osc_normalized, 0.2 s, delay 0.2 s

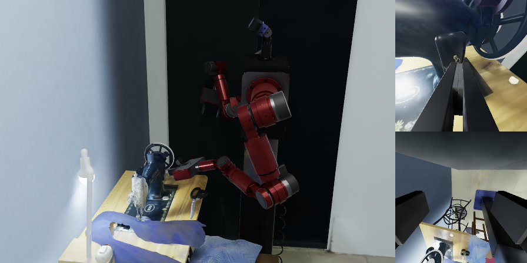R 287 -430 214, 22 -1 -97, -97 -4 -22, 78. L 393 162 117, 86 -34 -38, -37 -93 0, 0. Camera 42 1831 932, 13 -93 -34, -99 -14 0

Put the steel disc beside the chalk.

[0.000, 0.000, 0.000, 0.000, 0.000, 0.000, -1.00, -0.052, 0.011, 0.034, 0.000, 0.000, 0.000, 1.00]
